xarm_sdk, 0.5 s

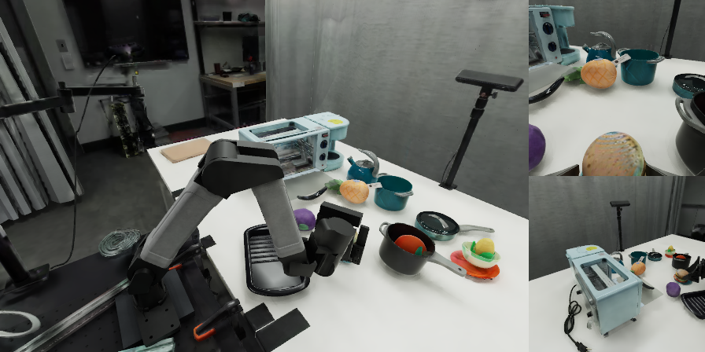R 482 -104 45, 89 43 -19, 43 -90 -2, 74. Camera 15 -458 564, 46 74 -49, 84 -54 -3
arm.set_servo_cartesian([482.4, -104.3, 45.0, -173.1, -79.1, 18.7])
arm.set_gripper_position(846)

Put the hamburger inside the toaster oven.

arm.set_servo_cartesian([494.7, -105.4, 52.5, -173.7, -80.0, 17.7])
arm.set_gripper_position(849)
